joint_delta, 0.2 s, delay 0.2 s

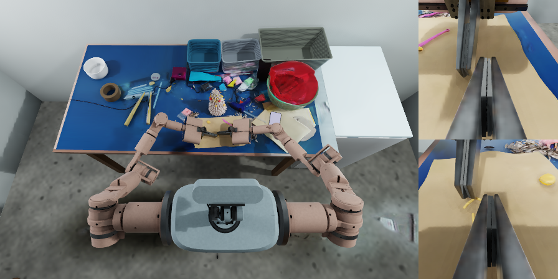R joints -53 74 40 -56 109 54 -91, 482 -8 21, 9 91 -40, 100 -9 1, 0. L joints -118 -91 119 -68 -76 72 78, 463 24 32, -8 -91 -40, -100 9 0, 0. Camera -28 33 1186, 37 2 -93, 0 -100 -2

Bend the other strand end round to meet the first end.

L507500500494499499502514
